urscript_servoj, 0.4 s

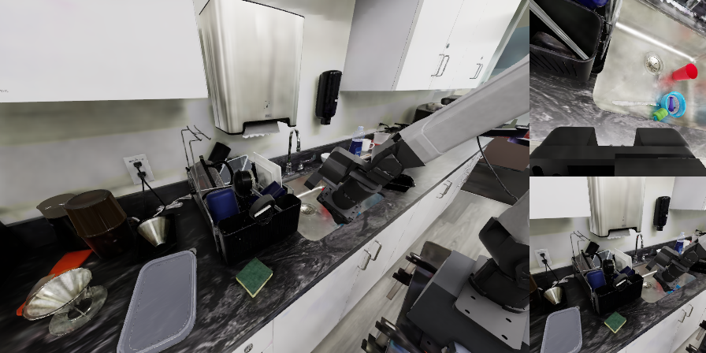R joints 28 90 43 -19 23 6, 284 77 272, 52 -18 -84, 20 -93 32, 12. Camera 84 463 620, 75 -47 -47, -53 -84 -1
servoj([0.4834, 1.5790, 0.7551, -0.3266, 0.4097, 0.1032])
rq_move(214)

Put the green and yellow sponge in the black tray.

servoj([0.7096, 1.7261, 0.8919, -0.3512, 0.5220, -0.0531])
rq_move(244)
